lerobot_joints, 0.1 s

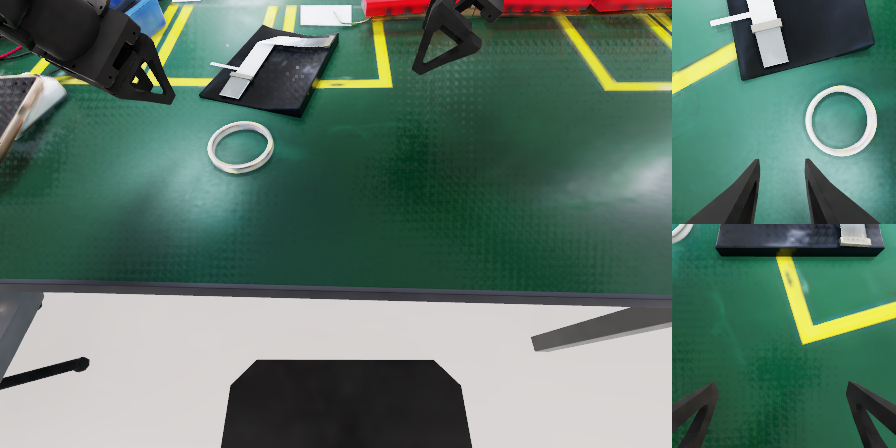R joints -87 34 85 -79 -89 30 67, 631 -95 93, 11 42 -90, 96 -27 0, 100. L joints 76 -62 -73 118 83 25 -73, 537 245 90, 36 -21 -91, -50 -87 1, 35. Torso joints 140. Base. Camera 220 27 321, 50 0 -87, 0 -100 0
{"right_j1.pos": -86.7, "right_j2.pos": 34.3, "right_j3.pos": 84.7, "right_j4.pos": -79.1, "right_j5.pos": -88.6, "right_j6.pos": 30.0, "right_j7.pos": 67.5, "right_grip.pos": 100, "left_j1.pos": 75.9, "left_j2.pos": -61.9, "left_j3.pos": -72.9, "left_j4.pos": 117.9, "left_j5.pos": 83.4, "left_j6.pos": 24.8, "left_j7.pos": -73.2, "left_grip.pos": 35, "t1.pos": 140.0, "forward.pos": 0.0, "left.pos": 0.0, "turn_left.pos": 0.0}

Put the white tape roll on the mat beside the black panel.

{"done": true}
